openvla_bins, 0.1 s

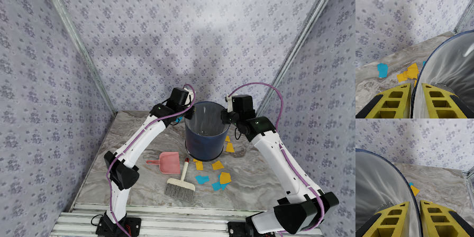R 243 -27 694, 1 -24 97, 99 -11 -4, 10. L 66 -52 734, 47 -15 87, 85 35 -40, 10. Camera 831, -2 -68 -73

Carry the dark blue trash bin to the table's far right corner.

128 128 128 128 128 128 0 128 128 128 128 128 129 0
